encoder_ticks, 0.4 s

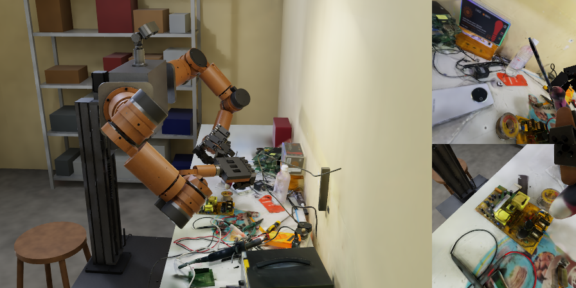R joints 134 -80 -10 85 -46 -75 -48, 319 -20 135, -30 45 -84, -94 0 34, 24, tips -95 -77 146, -98 -114 141, -63 -117 141, -37 -90 43, -19 -109 35. L joints -131 -79 17 69 -73 74 -109, 283 42 208, 64 -32 -69, 56 -42 72, 54, tips -96 74 149, -106 129 152, -81 146 151, -37 90 42, -18 109 35. Camera 435 -1776 951, -10 93 -34, 99 11 0
3573,1133,1932,3013,1523,1198,1505,24,-95,-77,146,-98,-114,141,-63,-117,141,-37,-90,43,-19,-109,35,555,1148,2246,2838,1221,2886,805,54,-96,74,149,-106,129,152,-81,146,151,-37,90,42,-18,109,35

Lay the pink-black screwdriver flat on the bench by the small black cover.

3573,1133,1932,3013,1523,1198,1505,23,-95,-77,146,-98,-113,141,-63,-118,141,-37,-90,43,-19,-109,35,567,1098,2219,2683,1245,2908,703,53,-95,74,149,-106,129,152,-82,146,150,-37,91,42,-19,109,34
